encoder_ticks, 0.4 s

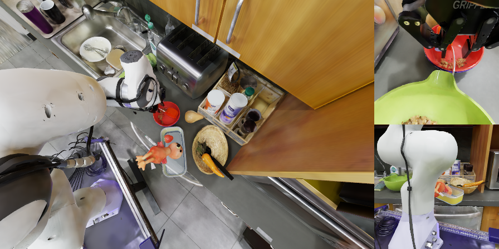R joints -6 11 35 -138 -24 144 110, 431 223 75, 5 -12 -99, -88 -47 2, 36. Camera 365 -107 806, 17 23 -96, 83 -56 1
1977,2168,2446,474,1771,3685,3297,36

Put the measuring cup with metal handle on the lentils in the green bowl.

1978,2193,2433,466,1729,3714,3326,37
